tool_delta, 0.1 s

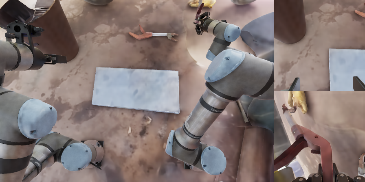R 384 741 752, -27 54 80, -18 79 -59, 19. L -339 501 312, 0 88 48, 100 1 -1, 88. Camera 920, -1 94 34, 100 1 0

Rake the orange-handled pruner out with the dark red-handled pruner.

R514508498503501499481
